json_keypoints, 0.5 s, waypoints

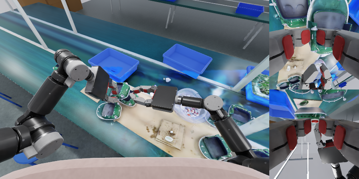R 508 5 216, 39 87 -31, -91 41 -1, 20. L 515 114 173, 24 -30 -92, 94 -17 30, 14. Base. Camera 77 1 808, 61 -2 -79, -1 -100 1
{"right": {"points": [460.8, -98.9, 253.8, 525.9, -3.1, 216.5, 489.1, 13.3, 216.2]}, "left": {"points": [485.5, 149.4, 284.0, 530.3, 110.7, 178.2, 498.7, 116.5, 168.1]}, "base": [0.0, 0.0, 0.000]}

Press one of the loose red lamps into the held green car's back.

{"right": {"points": [462.7, -95.9, 250.1, 527.8, -0.1, 212.7, 490.9, 16.4, 212.4]}, "left": {"points": [485.5, 149.5, 284.0, 530.0, 110.8, 178.2, 499.1, 116.5, 168.2]}, "base": [-0.2, 0.0, 0.000]}
